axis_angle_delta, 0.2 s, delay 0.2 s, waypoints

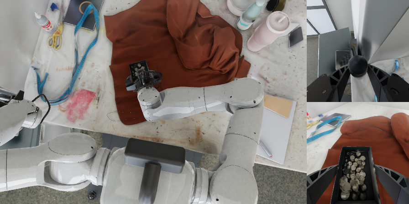R 361 119 75, 62 33 -72, 46 -89 -1, 84. L 115 626 125, 10 67 -73, 99 -14 0, 44. Camera 98 10 1072, 15 3 -99, 19 -98 0

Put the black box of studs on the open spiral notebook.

right position: -1.8 -9.8 0.9; rotation: 0.43 -0.90 0.08 0.5; gripper: 8.1
left position: 1.6 -4.9 1.3; rotation: 0.05 -0.02 -1.00 25.8; gripper: 4.0
